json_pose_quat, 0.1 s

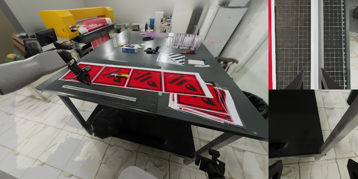R 451 -272 -220, 80 -5 -60, 4 -99 14, 89. L 485 601 80, 9 -48 -87, -99 -17 0, 23. Base. Head 24 42. Camera 127 80 511, 67 30 -68, 41 -91 -1
{"right": {"position": [0.451, -0.272, -0.220], "rotation": [0.052, 0.892, 0.049, 0.446], "gripper": 0.089}, "left": {"position": [0.485, 0.601, 0.080], "rotation": [0.161, 0.740, -0.623, 0.195], "gripper": 0.023}, "base": [0.000, 0.000, 0.000], "head": [0.422, 0.741]}

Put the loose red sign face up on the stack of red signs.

{"right": {"rotation": [0.052, 0.893, 0.049, 0.445]}, "left": {"position": [0.490, 0.646, 0.083], "rotation": [0.132, 0.754, -0.625, 0.155], "gripper": 0.030}, "head": [0.422, 0.742]}
